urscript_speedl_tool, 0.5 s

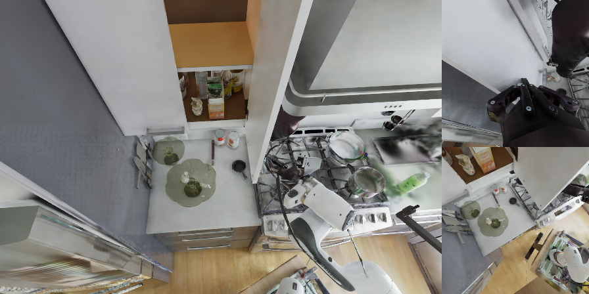R 162 766 452, -62 21 76, 66 67 35, 1. Camera 1407, 0 84 54, 100 0 0

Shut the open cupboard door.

speedl(in_tool([-0.048, -0.086, 0.103, -0.07, 0.06, 0.00]), a=5)
rq_move(250)
